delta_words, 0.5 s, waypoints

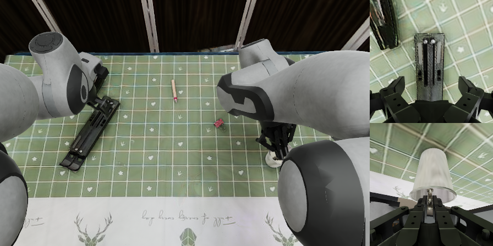R 277 772 222, 35 67 -65, 87 2 49, 9. L -293 787 372, 0 100 0, 90 0 -43, 85. Camera 871, -1 93 38, 100 1 0

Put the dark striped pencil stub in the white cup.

R right 3 down 4 away 3 tipaway 2 tipright 1 close 9 L right 0
